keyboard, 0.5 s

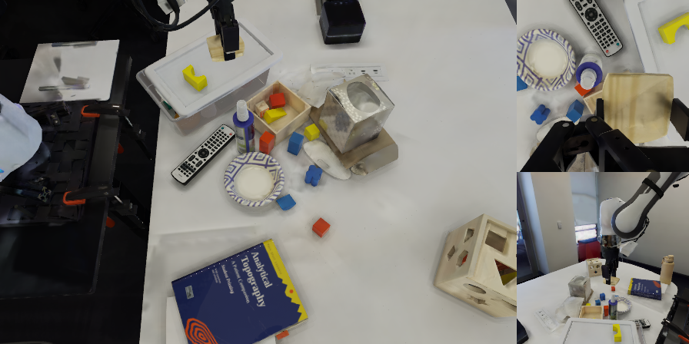R -69 469 513, -2 100 1, -28 -1 96, 64. Camera 783, -1 90 44, 100 1 0

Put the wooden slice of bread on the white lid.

> a16 f50 w43 q3 x40
